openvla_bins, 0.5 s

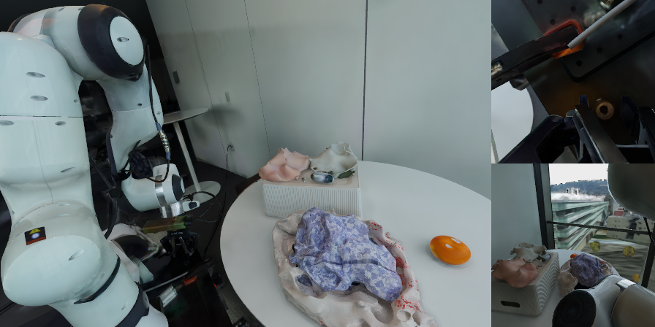R -219 344 718, 19 98 6, -97 18 14, 39. Camera 567, -20 -90 -39

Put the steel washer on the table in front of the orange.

128 131 129 129 128 128 111
